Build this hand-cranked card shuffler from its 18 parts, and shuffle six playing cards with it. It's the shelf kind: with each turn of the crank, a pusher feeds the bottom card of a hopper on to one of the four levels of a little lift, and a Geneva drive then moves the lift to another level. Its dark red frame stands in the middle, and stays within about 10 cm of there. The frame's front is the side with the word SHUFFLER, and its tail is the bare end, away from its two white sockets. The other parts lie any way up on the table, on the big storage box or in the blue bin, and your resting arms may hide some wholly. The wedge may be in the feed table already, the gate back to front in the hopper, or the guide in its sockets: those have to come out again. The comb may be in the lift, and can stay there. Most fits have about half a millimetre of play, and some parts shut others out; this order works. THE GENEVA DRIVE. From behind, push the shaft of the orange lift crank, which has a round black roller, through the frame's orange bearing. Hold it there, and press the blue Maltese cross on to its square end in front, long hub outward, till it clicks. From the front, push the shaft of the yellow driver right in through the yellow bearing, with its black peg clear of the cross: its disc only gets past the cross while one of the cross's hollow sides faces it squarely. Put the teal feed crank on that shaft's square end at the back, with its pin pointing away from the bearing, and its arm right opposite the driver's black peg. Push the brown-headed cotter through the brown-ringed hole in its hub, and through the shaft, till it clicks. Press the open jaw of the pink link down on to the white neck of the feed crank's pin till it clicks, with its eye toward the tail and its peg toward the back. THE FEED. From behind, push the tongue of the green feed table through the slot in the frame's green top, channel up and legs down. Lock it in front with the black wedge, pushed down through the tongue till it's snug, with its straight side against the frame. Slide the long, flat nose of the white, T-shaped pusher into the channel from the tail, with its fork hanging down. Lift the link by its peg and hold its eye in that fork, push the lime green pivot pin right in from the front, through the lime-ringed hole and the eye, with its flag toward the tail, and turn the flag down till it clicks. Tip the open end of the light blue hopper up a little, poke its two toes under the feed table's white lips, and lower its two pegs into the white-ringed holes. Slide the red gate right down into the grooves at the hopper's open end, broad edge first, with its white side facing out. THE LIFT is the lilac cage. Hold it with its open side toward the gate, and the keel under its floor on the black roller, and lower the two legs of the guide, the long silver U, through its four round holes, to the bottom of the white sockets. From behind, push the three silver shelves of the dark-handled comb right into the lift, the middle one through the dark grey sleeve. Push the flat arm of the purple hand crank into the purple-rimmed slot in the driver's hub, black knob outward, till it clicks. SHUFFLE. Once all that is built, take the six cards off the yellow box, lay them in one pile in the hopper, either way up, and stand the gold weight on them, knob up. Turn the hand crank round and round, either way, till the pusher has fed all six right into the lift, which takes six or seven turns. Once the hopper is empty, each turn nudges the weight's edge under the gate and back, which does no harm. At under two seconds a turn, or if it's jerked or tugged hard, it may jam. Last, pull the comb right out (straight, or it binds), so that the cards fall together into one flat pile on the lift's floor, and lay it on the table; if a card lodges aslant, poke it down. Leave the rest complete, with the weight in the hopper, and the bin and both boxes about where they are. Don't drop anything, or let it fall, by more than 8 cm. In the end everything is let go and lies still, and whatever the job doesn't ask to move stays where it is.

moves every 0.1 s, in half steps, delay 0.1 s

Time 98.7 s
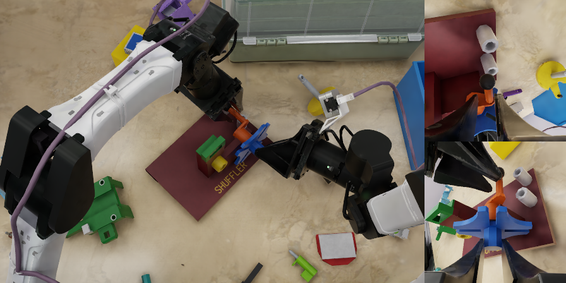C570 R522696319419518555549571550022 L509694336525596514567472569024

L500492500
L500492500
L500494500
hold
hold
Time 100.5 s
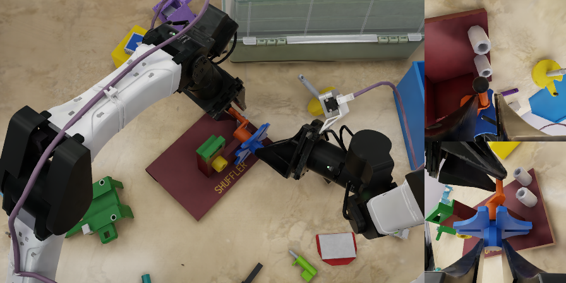C570 R522696319419518555549571550022 L510695336528594517567468567024

L498510495
L498510495
L498512495
L498510495
L497510496
L499508497
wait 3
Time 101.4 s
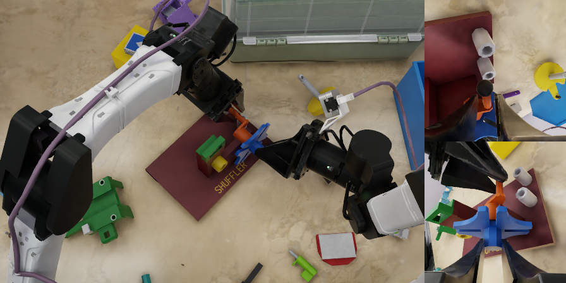C570 R522696319419518555549571550022 L510696336527595516566469568024

hold
hold
hold
L500500500498500499476
L500500500498500499476
L501500498498500499486
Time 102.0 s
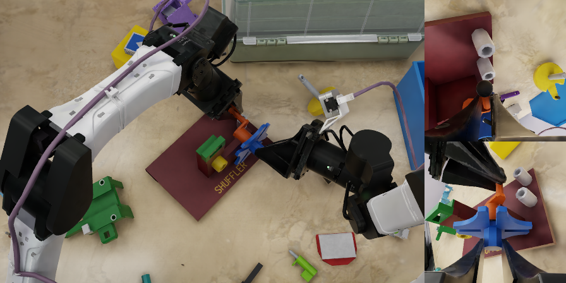C570 R522696319419518555549571550022 L510696336527595517566469568013

L502500501499500497490
L502500501501500498490
L502500501500500500490
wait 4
R500498504
R501494507503502499490
R502490513504504500520
R503488515506504501520
R502492510503502499519
R498496504502500501500
